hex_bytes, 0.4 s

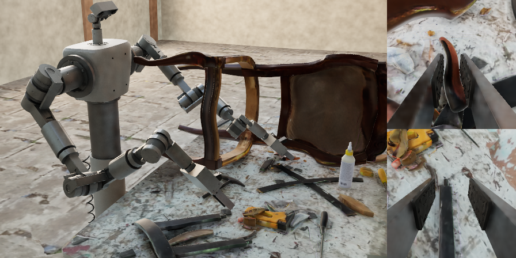R 110 711 1231, 67 74 0, 32 -29 -90, 38. L 459 816 1854, 74 65 18, 24 0 -97, 18. Camera 874, 0 34 94, 100 0 0

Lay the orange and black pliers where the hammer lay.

80080080080080080098A89683A740808803804FFF
